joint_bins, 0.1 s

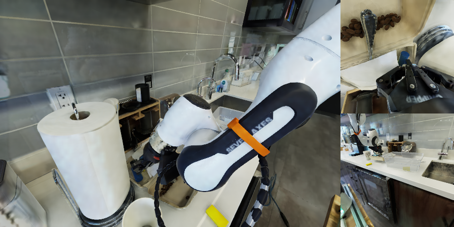R joints 25 25 9 -119 0 175 26, 587 410 217, 39 35 -85, -16 94 31, 1. Camera 252 525 635, 70 -53 -47, -59 -80 2

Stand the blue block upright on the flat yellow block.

129 127 127 126 127 129 129 115
